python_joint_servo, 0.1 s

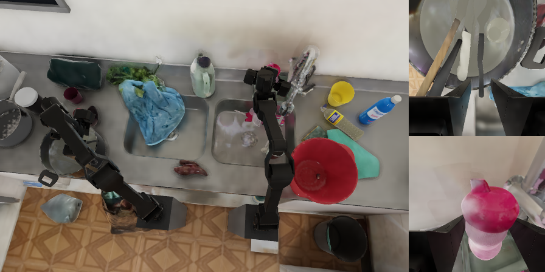R joints 8 119 94 0 24 11, 602 -214 327, 87 -28 -40, -31 -95 0, 55. L joints 48 114 111 -83 -3 -42, 255 525 293, 0 8 -100, 100 -1 0, 30. Camera -17 5 1240, 33 4 -94, 9 -100 -1
right.servo_j([0.145, 2.081, 1.633, -0.002, 0.416, 0.185])
right.gripper.move(0.055)
left.servo_j([0.837, 1.992, 1.929, -1.445, -0.056, -0.728])
left.gripper.move(0.030)

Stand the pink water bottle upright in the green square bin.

right.servo_j([0.148, 2.105, 1.573, 0.080, 0.422, 0.187])
right.gripper.move(0.015)
